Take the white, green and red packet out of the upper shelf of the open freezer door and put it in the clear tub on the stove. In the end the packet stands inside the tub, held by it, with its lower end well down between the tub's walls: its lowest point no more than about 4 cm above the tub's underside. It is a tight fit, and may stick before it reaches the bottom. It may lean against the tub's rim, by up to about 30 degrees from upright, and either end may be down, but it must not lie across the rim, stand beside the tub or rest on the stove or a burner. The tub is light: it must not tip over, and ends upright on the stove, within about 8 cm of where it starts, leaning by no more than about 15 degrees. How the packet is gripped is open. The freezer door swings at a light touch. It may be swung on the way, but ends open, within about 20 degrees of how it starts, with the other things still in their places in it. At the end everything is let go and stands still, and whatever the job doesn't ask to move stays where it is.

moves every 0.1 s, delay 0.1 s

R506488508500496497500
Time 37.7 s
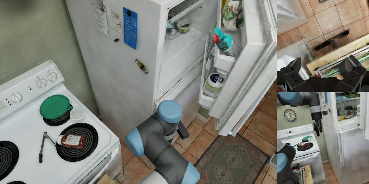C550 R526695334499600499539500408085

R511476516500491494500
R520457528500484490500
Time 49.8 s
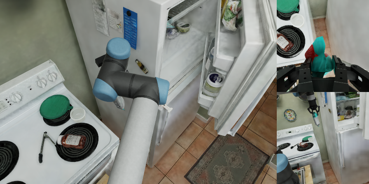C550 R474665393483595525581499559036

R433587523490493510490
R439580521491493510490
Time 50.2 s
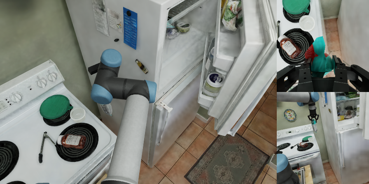C550 R458685399474595517577510564036

R460552513494496506490
R473537509495497504490
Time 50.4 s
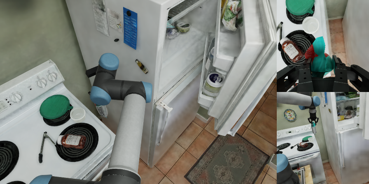C550 R452692401470594514575514565036

R482524505497498503490
R490515502
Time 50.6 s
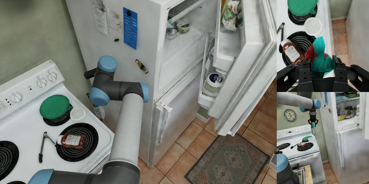C550 R448697403468594512573517566036

R495509501
R497506500
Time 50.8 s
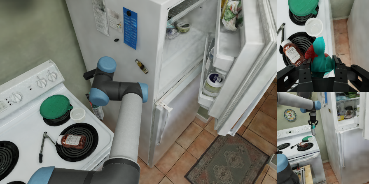C550 R447699403467594511573518566036

R498504500
R499503500
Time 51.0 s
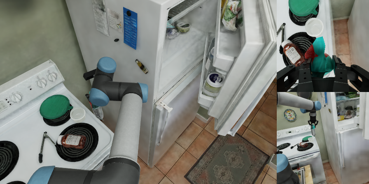C550 R447699403467594511573518566036

R500502500
hold
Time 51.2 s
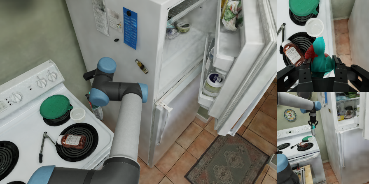C550 R446700403467594510573519566036

hold
hold
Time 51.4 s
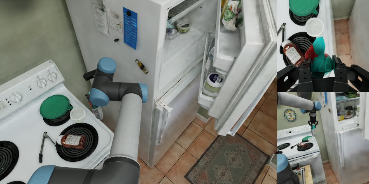C550 R446700403467594510573519566036

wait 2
R488501506
R476502512
R454504522499500499490
R437505531
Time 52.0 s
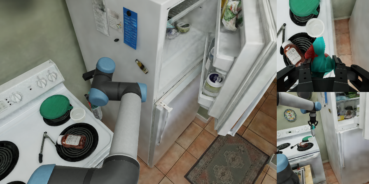C550 R444701404466594510573519566036

R422507538499499498490
R413508543
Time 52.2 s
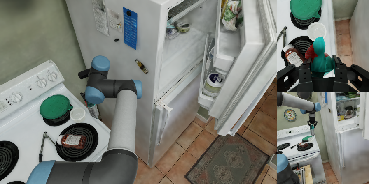C550 R437701407467594509573519566036

R415511542
R419514539500499498490
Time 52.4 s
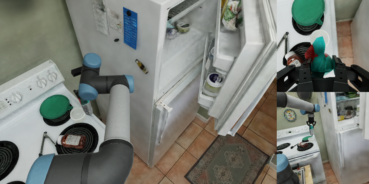C550 R427703412467594508572519566036

R435518531
R450521524
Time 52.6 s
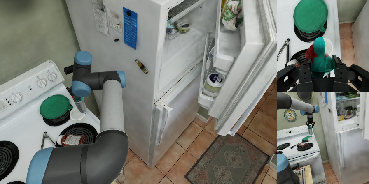C550 R418704417468594508572519566036

R465520517
R475518513
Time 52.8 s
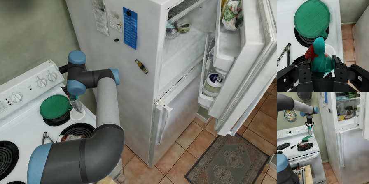C550 R411707420469595507572519567036

R484512509
R490507506
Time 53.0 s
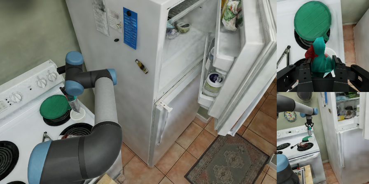C550 R408710422469595507572519567036

R494503504
R497500503
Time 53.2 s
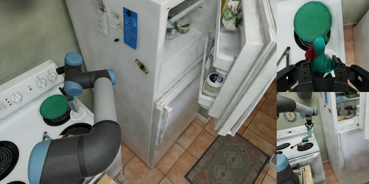C550 R407711422469595507572519567036

R498499502
R499498502
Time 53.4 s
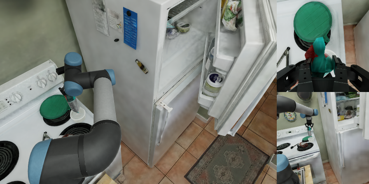C550 R406711423469595507572519567036

R499498502
R499498502
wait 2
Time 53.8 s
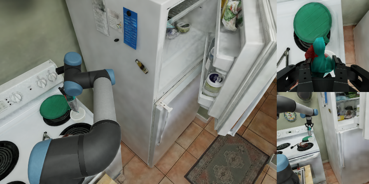C550 R406711423469595508572518567036

hold
hold
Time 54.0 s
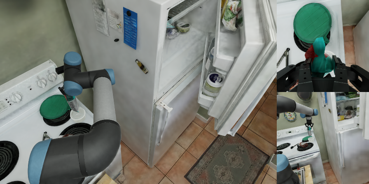C550 R406711423469595508572518567036

hold
R500505499
R500508500
R500512500
R500515500
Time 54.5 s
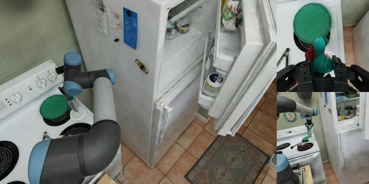C550 R406711423469595508572518567036

R499517500500499500490
R499518500
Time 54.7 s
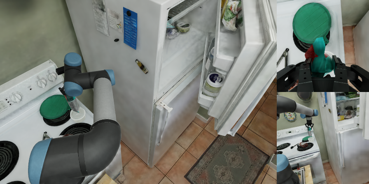C550 R406712424469595508572518567036

R500518499502499502490
R501517497503499503490
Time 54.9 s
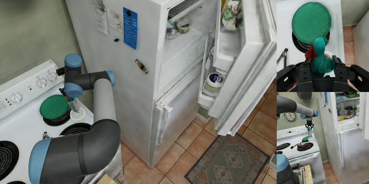C550 R406714424469595509572518567036

R503516495505500504490
R505514493507500505490
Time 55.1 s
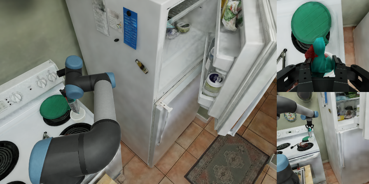C550 R406716424468594509572518568036

R506512492508500506490
R507510491508500506490
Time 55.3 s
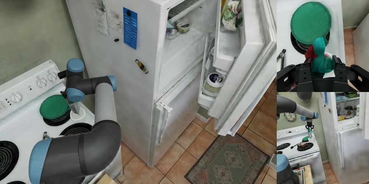C550 R406719423466593512571517568036

R508510491508500506490
R508509490508500506490
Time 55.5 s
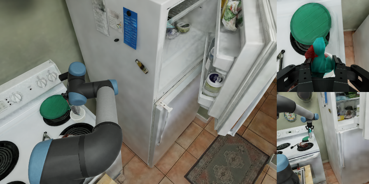C550 R406720422464592515571517569036

R507510491507500506490
R507510492507500505490
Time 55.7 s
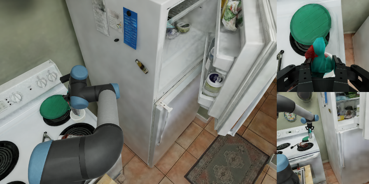C550 R407721421462591518570516569036

R506511493505500504490
R505512494504500504490
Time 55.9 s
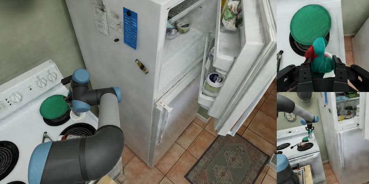C550 R408723420460589520570516570036

R504513495504500503490
R504513495503500503490
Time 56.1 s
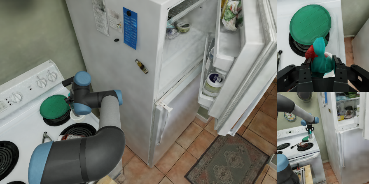C550 R408724420458588522570515570036

R504515495503500502490
R505517495502500502490
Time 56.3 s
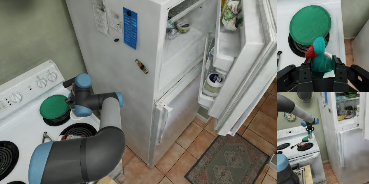C550 R408725420457587524569515570036

R500500500500500500490
R500500500500500500490
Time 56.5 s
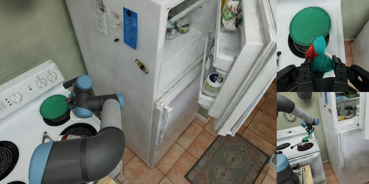C550 R408725420456586526569514571036

R500499500
hold
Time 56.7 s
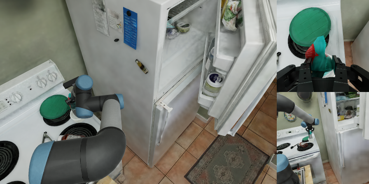C550 R408725420456586526569514571036

hold
hold
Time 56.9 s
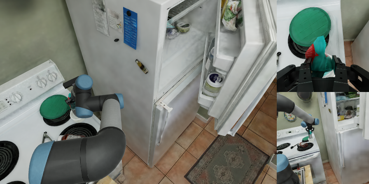C550 R408725420456586526569514571036

hold
R500501499499500500540
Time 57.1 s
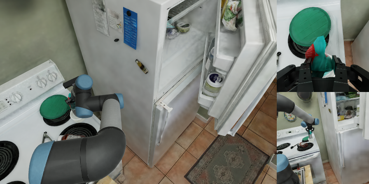C550 R408725420456586526569514571036

R500501499499500500540
R506488495499500500517
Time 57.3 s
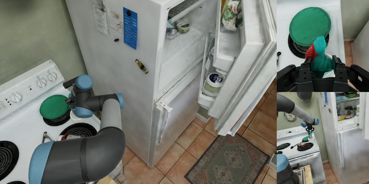C550 R408725420456586525569514571036

R513476492500500500517
R521455488500500500540
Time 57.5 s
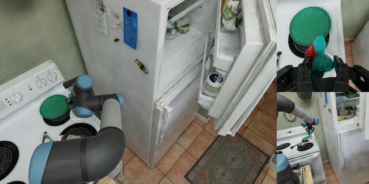C550 R409725419456586525569515571049

R528437484500500500527
R530430483500500500525
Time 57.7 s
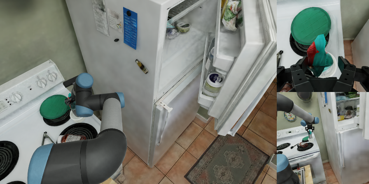C550 R411720418456587525569515571056

R530427483501500500533
R525435486501500500520
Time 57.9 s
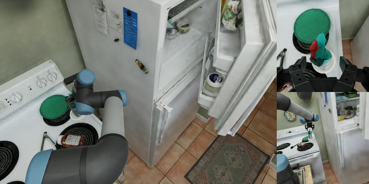C550 R414713416457587524569515571073

R521444489501500500505
R515460493
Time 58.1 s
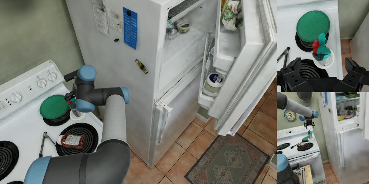C550 R417705414457587524569515571085

R509473496
R506483498
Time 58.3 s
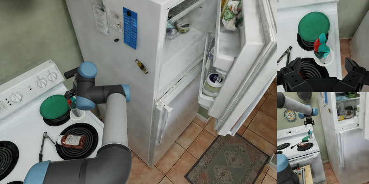C550 R419700413457587524569515571085

R503490499
R502493500
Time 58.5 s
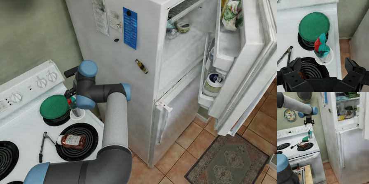C550 R420698413457587524569515571085

R502495500
R501496501
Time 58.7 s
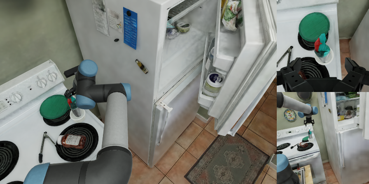C550 R420697413457587524569515571085

R501497501
R500498501
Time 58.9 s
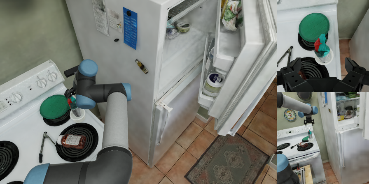C550 R420697413457587525569515571085

hold
hold
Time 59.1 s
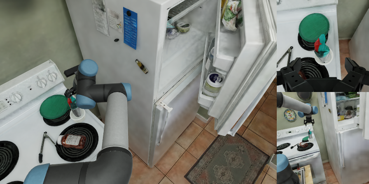C550 R420696413457587525569514571085

hold
hold
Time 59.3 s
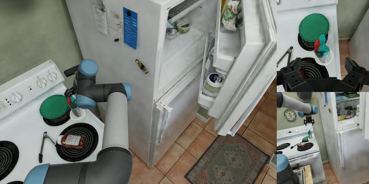C550 R420696413457587525569514571085

hold
hold
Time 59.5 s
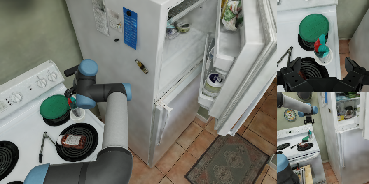C550 R420696413457587525569514571085

hold
hold
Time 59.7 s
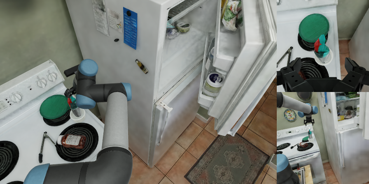C550 R420696413457587525569514571085

hold
hold
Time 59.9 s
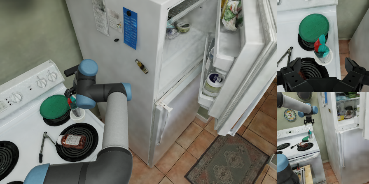C550 R420696413457587525569514571085

hold
hold
